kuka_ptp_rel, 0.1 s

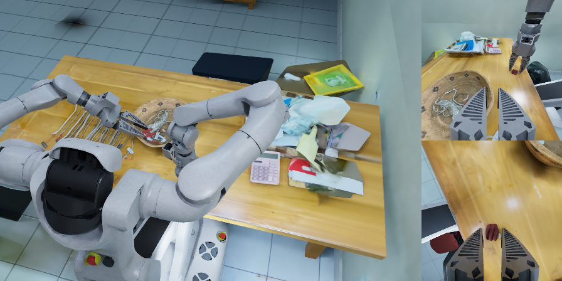R joints 31 -33 -125 -124 119 -54 -33, 307 -90 28, 0 0 -100, 94 -35 0, 52. L joints 51 77 33 -107 -42 9 -61, 434 135 146, 7 -79 -61, -100 -9 -1, 31. Camera -274 -334 1150, 58 15 -80, 25 -97 -1

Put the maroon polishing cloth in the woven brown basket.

R: PTP_REL {A1 -0.28, A2 0.07, A3 -0.08, A4 0.16, A5 -0.33, A6 0.12, A7 0.02}
R: GRIP(52.0)
L: GRIP(32.3)
